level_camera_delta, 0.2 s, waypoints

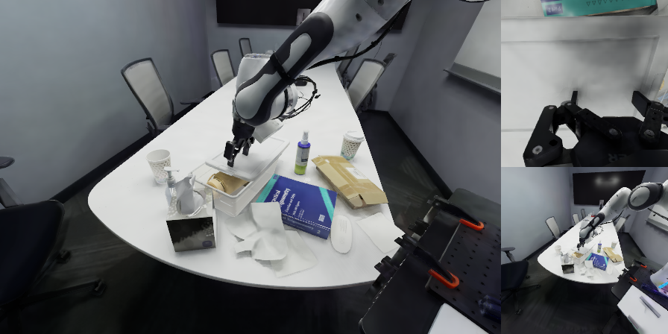R -34 416 636, -15 99 8, -53 -2 -85, 87. Camera 537, 2 57 82, 100 -3 0

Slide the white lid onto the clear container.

R482513464501500500501
